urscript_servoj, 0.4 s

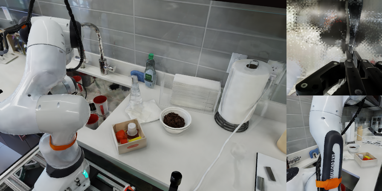R joints 37 53 11 -115 -34 166 66, 334 432 -148, -1 1 -100, -14 99 1, 8. Camera -196 -444 733, 67 39 -63, 50 -86 0
servoj([0.6396, 0.9259, 0.1874, -2.0113, -0.5850, 2.8899, 1.1541])
rq_move(231)

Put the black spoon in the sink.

servoj([0.6462, 0.9516, 0.1789, -1.9838, -0.5862, 2.8841, 1.1585])
rq_move(254)
